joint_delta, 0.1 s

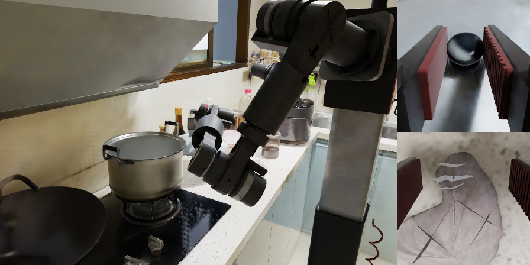R joints -35 69 28 -99 48 75 39, 359 -39 43, 19 26 -95, 78 -62 -1, 60. L joints 77 73 -57 -104 -18 33 -14, 494 116 131, 52 -68 -51, -80 -59 -2, 25. Camera -176 1043 529, 56 -77 -31, -81 -59 0

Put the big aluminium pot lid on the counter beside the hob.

R500500500500500500500502 L552566497529620492446475
